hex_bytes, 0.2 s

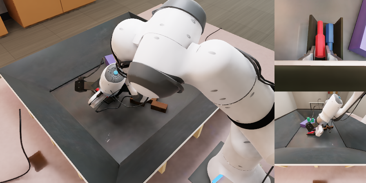R -147 754 715, -24 84 48, 67 -21 71, 23. Camera 803, 0 72 70, 100 0 0

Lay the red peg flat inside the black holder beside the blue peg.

7DB804833800800800FFF
